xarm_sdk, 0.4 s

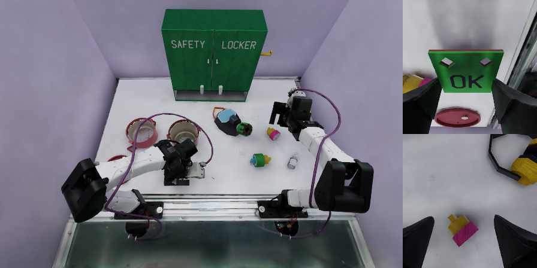R 384 -341 123, 77 -14 -63, -18 -98 0, 81. L 136 167 53, 1 -6 -100, -100 2 -1, 67. Camera -107 37 850, 49 0 -87, -1 -100 0
right.set_servo_cartesian([383.6, -341.3, 123.4, -179.7, -51.2, -10.6])
right.set_gripper_position(846)
left.set_servo_cartesian([136.3, 167.1, 52.7, -179.5, -3.4, -91.1])
left.set_gripper_position(702)

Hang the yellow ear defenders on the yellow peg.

right.set_servo_cartesian([428.3, -430.9, 93.8, -192.8, -45.0, -33.0])
right.set_gripper_position(848)
left.set_servo_cartesian([134.2, 174.6, 20.8, -180.1, 0.1, -90.2])
left.set_gripper_position(280)
